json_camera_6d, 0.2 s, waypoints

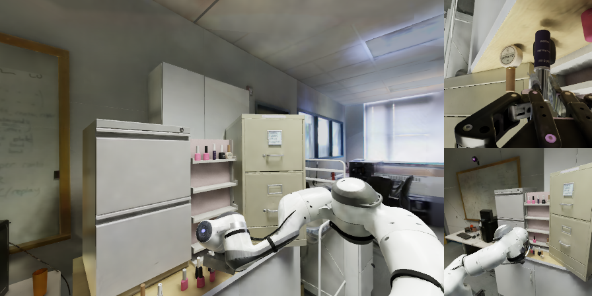R 55 491 870, 34 58 74, -91 -1 42, 16. Camera 573, -1 -100 1
{"arm": {"position": [0.055, 0.491, 0.870], "rotation": [-0.251, 0.813, -0.525, -0.908, -0.010, 0.419], "gripper": 0.016}}

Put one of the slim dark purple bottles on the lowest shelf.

{"arm": {"position": [0.046, 0.430, 0.873], "rotation": [-0.045, 0.824, -0.565, -0.996, 0.008, 0.092], "gripper": 0.000}}
